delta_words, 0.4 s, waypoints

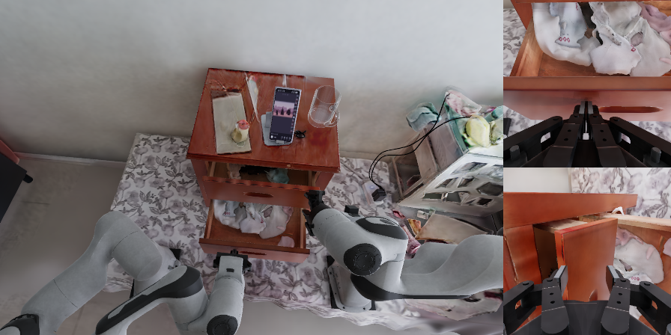R 189 806 312, -12 76 64, -7 64 -77, 46. L -41 986 196, 4 76 65, 100 3 -9, 1. Camera 1133, 2 88 48, 100 -2 0

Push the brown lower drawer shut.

R left 11 down 59 away 8 tipaway 9 cw 5 tipright 6 close 46 L right 9 down 5 away 41 tipright 2 close 1
